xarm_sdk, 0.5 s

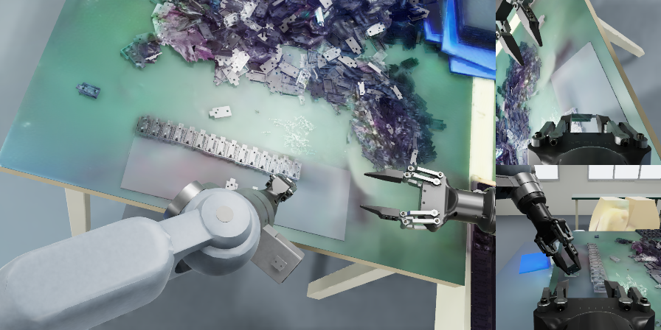R 393 -218 95, 28 90 -34, 95 -30 0, 53. L 405 -91 45, 39 -54 -75, -57 50 -66, 36. Camera 152 201 864, 33 -26 -90, -9 -96 25
right.set_servo_cartesian([393.3, -218.2, 95.0, 179.9, -70.0, 72.8])
right.set_gripper_position(437)
left.set_servo_cartesian([405.5, -91.4, 45.3, -138.7, -6.6, -137.1])
left.set_gripper_position(301)

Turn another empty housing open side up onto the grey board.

right.set_servo_cartesian([393.2, -218.0, 94.9, 179.8, -70.0, 72.9])
right.set_gripper_position(441)
left.set_servo_cartesian([396.9, -93.4, 56.4, -122.4, 36.1, -157.0])
left.set_gripper_position(0)
